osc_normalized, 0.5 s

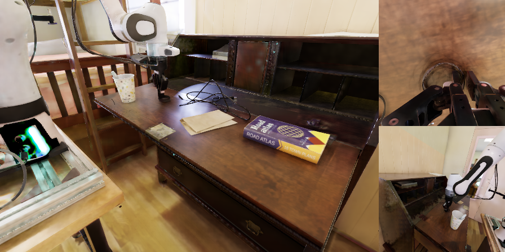R 479 6 6, 0 0 -100, 30 95 0, 11. Camera -31 -639 268, 65 60 -46, 68 -74 -1

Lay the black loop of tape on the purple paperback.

[0.002, 0.001, 0.000, 0.003, -0.002, 0.001, 1.00]
